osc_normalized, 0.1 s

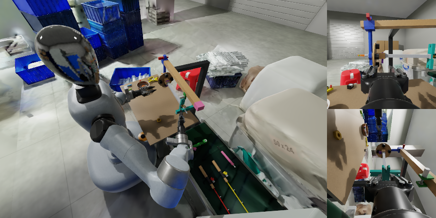R 458 -145 606, 53 84 3, -1 -4 100, 28. L 420 190 585, 99 -14 2, -14 -99 -1, 40. Camera 75 -585 1304, 32 57 -76, 87 -49 0

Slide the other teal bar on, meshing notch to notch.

[0.001, 0.012, 0.000, 0.000, 0.000, 0.000, 1.00, 0.000, 0.000, 0.000, 0.000, 0.000, 0.000, 0.21]
